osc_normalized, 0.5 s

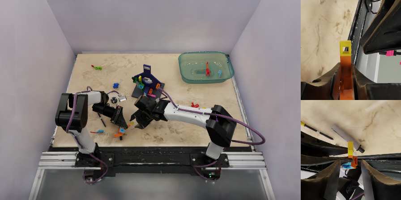R 179 94 104, 21 43 -88, -66 -60 -45, 40. L 171 143 73, -25 -90 -36, -39 -24 89, 18. Camera -155 12 954, 48 0 -87, 0 -100 0

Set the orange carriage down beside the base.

[0.027, 0.037, -0.081, 0.001, 0.001, -0.004, 0.06, 0.000, 0.000, 0.000, 0.000, 0.000, 0.000, 1.00]
